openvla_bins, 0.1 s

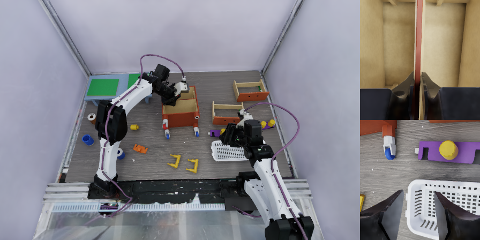R 215 80 892, -30 -28 91, 93 13 35, 39. L -29 -90 1001, 62 29 72, 12 88 -46, 8. Camera 929, -1 -51 -86

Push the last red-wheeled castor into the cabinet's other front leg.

139 128 127 131 133 126 112 128 128 127 129 128 128 0
